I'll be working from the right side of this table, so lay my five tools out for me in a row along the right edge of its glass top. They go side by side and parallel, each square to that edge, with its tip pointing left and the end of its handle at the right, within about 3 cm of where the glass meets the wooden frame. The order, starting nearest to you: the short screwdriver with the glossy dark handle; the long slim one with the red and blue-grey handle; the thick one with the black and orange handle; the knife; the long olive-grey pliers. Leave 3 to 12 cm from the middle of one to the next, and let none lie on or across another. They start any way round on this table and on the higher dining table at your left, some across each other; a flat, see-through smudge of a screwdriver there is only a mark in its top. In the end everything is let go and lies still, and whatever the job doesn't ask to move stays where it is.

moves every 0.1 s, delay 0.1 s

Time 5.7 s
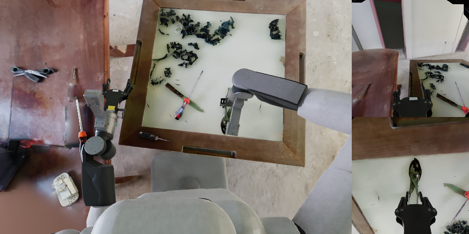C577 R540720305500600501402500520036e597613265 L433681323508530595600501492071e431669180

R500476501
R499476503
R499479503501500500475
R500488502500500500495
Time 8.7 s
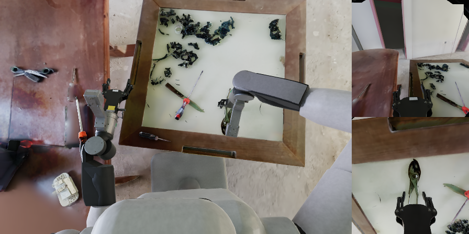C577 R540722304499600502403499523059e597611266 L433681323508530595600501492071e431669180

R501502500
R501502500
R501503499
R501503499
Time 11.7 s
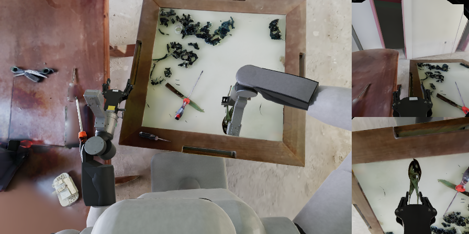C577 R540712304500600502403499523036e599607265 L433681323508530595600501492071e431669180

R500498502
R500498502
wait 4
R507500507500507500490
R513500513500515500490
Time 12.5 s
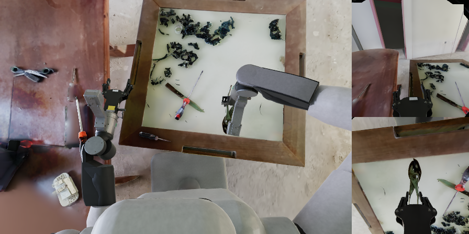C577 R542712306500600502405499530036e600607264 L433681323508530595600501492071e431669180

R524501524500527500490
R530501530500535500490
R536501536500539499490
R536501537500540499490
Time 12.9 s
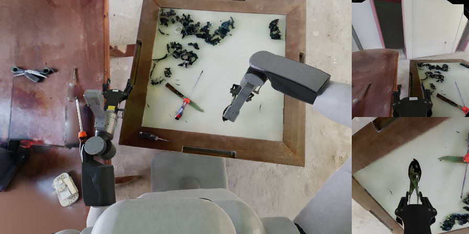C577 R552711317500600501427499568036e600608264 L433681323508530595600501492071e431669180

R537501538500540499490
R535501536500540500490
R535502536500539499490
R534502534500538499490
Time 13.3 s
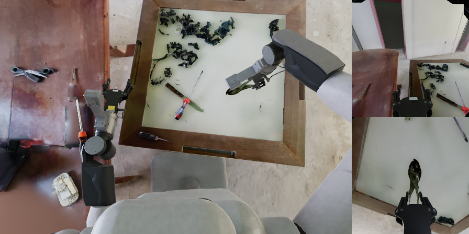C577 R568711332502600501478500597036e598611265 L433681323508530595600501492071e431669180

R527504529500532500490
R523507524500526500490
R514515514499516499490
R506522507499508499490
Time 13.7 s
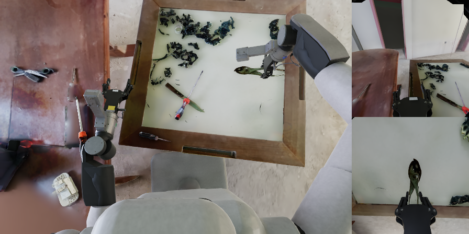C577 R578714342502600500516500599036e592615269 L433681323508530595600501492071e431669180

R500523501
R500521500
R499515499
R499510499
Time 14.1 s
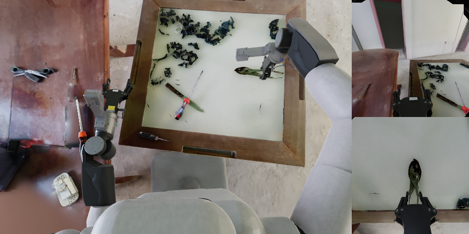C577 R578722342502600499519500598036e588619271 L433681323508530595600501492071e431669180

R499505500501500500515
R499502501501500500515
R500501500500500500512e498496502
Re498496503
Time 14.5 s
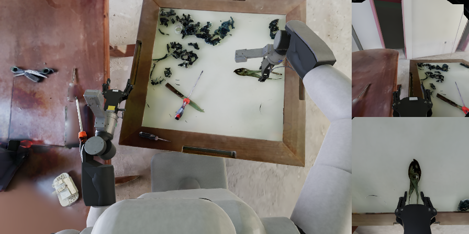C577 R578722342501600500519500598049e588620271 L433681323508530595600501492071e431669180

R502501501
hold
R500502499
hold
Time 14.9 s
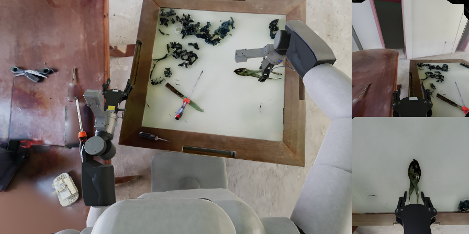C577 R578722342502600500518500598049e587619272 L433681323508530595600501492071e431669180

hold
hold
hold
hold
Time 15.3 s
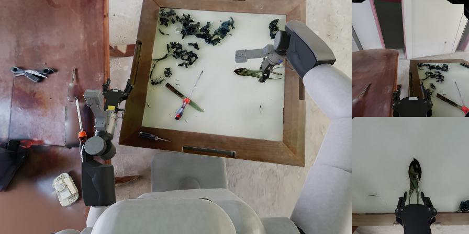C577 R578722342502600500518500598049e588618271 L433681323508530595600501492071e431669180

R500493501
R499487500
R495479497500498501500
R491474494500496501500
R475479488500489502500
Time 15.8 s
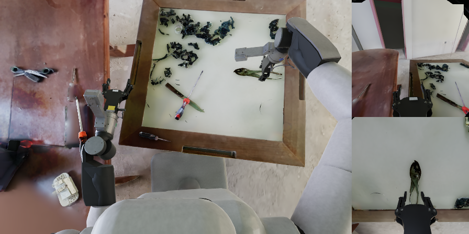C577 R575715341501600500516500599049e591615270 L433681323508530595600501492071e431669180

R461485482500483504500
R448492474499479505500
R443494472500477505500
R439495471499475506500
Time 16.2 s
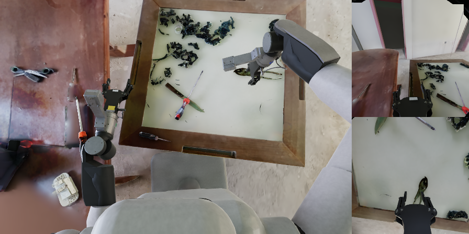C577 R552711331494600499482500598049e593611270 L433681323508530595600501492071e431669180

R439495471498475506500
R439496470498476505500
R438496469498475504500
R438496469497475504500
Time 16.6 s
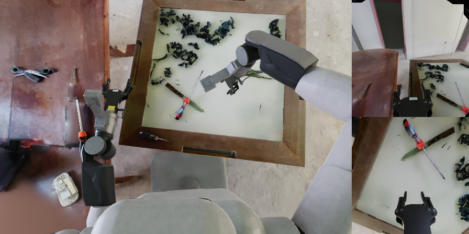C577 R526709320488599493449499586049e587611273 L433681323508530595600501492071e431669180

R438495470496475504500
R440495472496476504500
R440496473497477504500
R448497475497479503500
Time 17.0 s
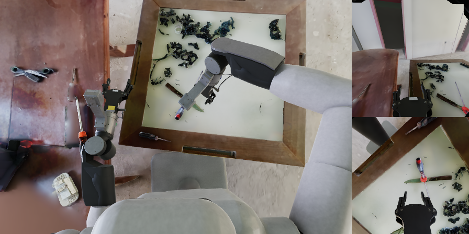C577 R502707309486598484423499564049e574611279 L433681323508530595600501492071e431669180

R454497477496481502500e461496512
R467498484497487501500e468492509
R479499492500491500500
R491500497500496500500
